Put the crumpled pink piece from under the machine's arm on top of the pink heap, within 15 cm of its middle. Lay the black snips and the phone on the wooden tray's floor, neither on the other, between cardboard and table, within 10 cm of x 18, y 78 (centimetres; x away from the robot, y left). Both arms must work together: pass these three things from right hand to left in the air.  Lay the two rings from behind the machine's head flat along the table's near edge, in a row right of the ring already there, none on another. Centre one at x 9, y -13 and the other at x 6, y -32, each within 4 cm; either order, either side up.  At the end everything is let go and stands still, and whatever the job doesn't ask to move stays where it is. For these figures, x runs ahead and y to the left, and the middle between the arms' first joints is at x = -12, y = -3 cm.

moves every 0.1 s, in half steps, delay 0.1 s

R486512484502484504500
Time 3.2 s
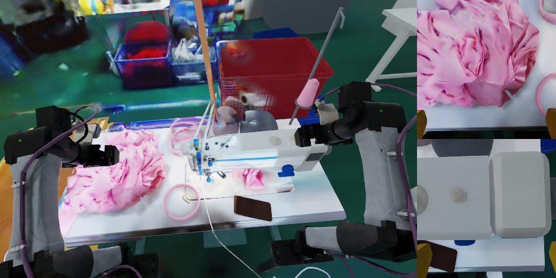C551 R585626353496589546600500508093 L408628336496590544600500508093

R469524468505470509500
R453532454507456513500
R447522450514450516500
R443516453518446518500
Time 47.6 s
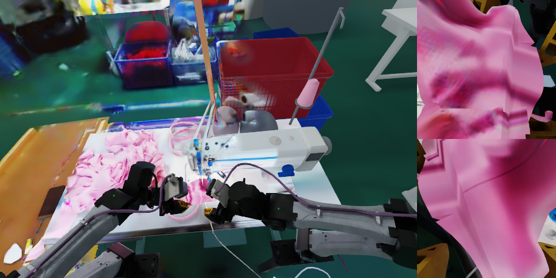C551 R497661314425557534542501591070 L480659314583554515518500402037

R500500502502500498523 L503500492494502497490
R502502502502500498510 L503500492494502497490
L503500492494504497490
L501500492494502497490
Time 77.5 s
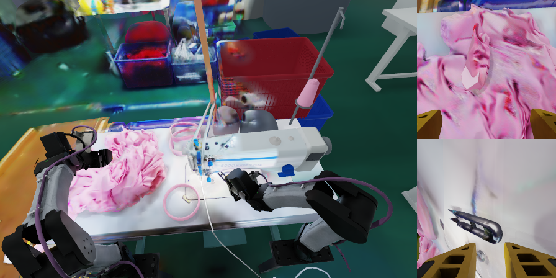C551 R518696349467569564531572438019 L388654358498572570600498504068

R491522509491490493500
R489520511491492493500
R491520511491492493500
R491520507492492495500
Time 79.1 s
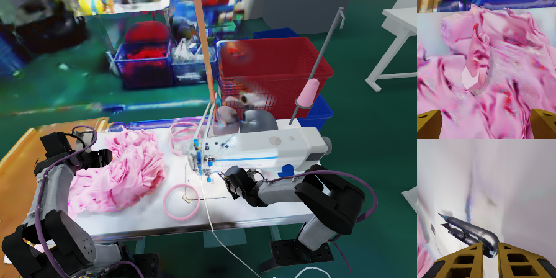C551 R516699351467572561535569437007 L388654358498572570600498504068

R498508498
R500508496
R503508494
R503508494
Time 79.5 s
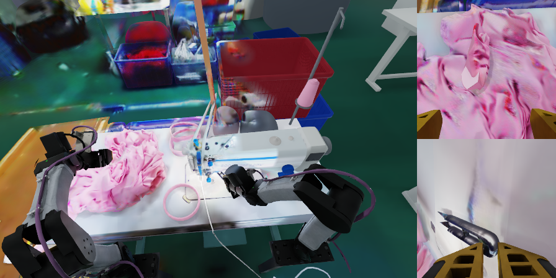C551 R516699351466572560535569437007 L388654358498572570600498504068

R504506496
R504506496
R504506496
R504506496
R504506496
R504506496
R504506496
R504506496
R504506496
R504506496
R504506496
R504506496
R504506496
R504506496
R504506496
R504506496
R504506496
R507506493
R510506487
R514506481
R517506476
R522506468
R524506462
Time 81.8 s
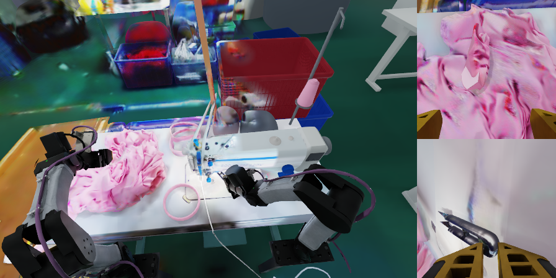C551 R516699351465571561535570438007 L388654358498572570600498504068

R527506461
R527506461
R525506459
R525506457
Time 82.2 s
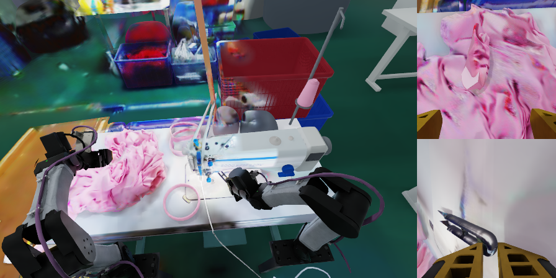C551 R519699348465571561535570438008 L388654358498572570600498504068

R523506458
R522506462
R522506466
R517498472
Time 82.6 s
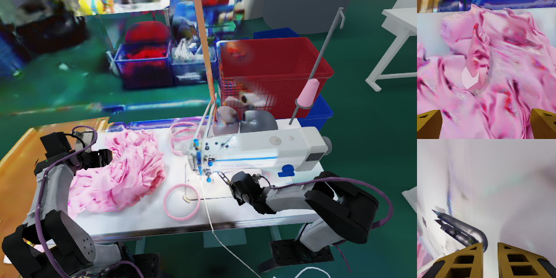C551 R521700344465572559536569437007 L388654358498572570600498504068

R519500472
R519500472
R517500476
R514500481
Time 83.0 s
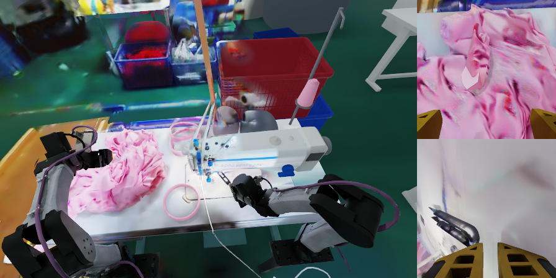C551 R522700342465572559536569437007 L388654358498572570600498504068

R512498485
R512500485
R512500485
R512498485
R511500489
